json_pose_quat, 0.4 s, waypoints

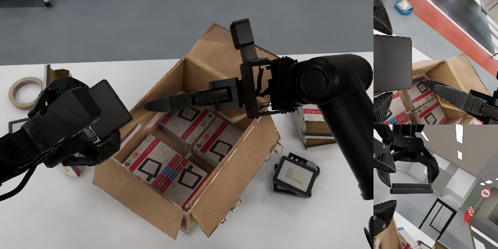R 500 10 286, -3 100 -4, 54 -2 -84, 46. L 513 86 277, 65 -45 -61, -76 -46 -47, 90. Camera 156 -13 838, 48 -7 -88, -14 -99 0
{"right": {"position": [0.500, 0.010, 0.286], "rotation": [0.669, -0.688, -0.209, -0.185], "gripper": 0.046}, "left": {"position": [0.513, 0.086, 0.277], "rotation": [0.005, -0.732, 0.519, -0.441], "gripper": 0.090}}

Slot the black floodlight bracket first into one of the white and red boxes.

{"right": {"position": [0.497, 0.045, 0.284], "rotation": [0.672, -0.687, -0.208, -0.183]}, "left": {"position": [0.513, 0.085, 0.280], "rotation": [0.006, -0.730, 0.520, -0.444], "gripper": 0.073}}
